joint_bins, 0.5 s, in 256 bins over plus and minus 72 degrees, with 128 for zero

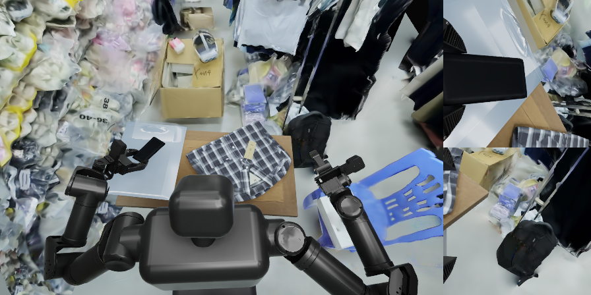R joints 71 -48 -66 -140 -138 8 -42, 347 -467 138, 73 -8 -68, -61 -52 -60, 94. L joints 15 48 23 -135 25 58 -44, 425 303 79, 58 -49 -65, -68 -73 -6, 65. Camera -132 -41 1132, 49 -2 -87, -4 -100 0

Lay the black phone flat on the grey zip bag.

127 128 152 141 151 110 122 254 129 132 121 145 124 117 125 128
